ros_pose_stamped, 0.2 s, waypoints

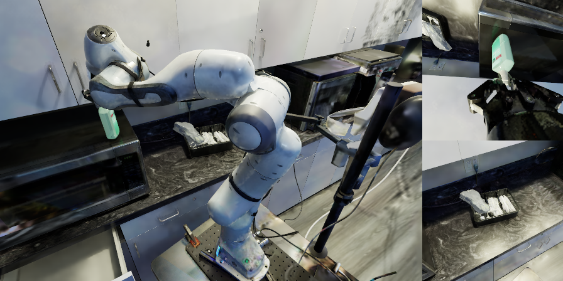R 556 193 706, 63 -3 -77, 3 100 -1, 21. Camera -302 401 1071, 61 -55 -57, -66 -75 1
pose: {position: {x: 0.5561, y: 0.1929, z: 0.7056}, orientation: {x: 0.015, y: 0.941, z: -0.009, w: 0.337}}
gripper: {position: 0.0213}

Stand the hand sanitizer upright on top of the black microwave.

pose: {position: {x: 0.5618, y: 0.1932, z: 0.7036}, orientation: {x: 0.015, y: 0.933, z: -0.005, w: 0.360}}
gripper: {position: 0.0004}
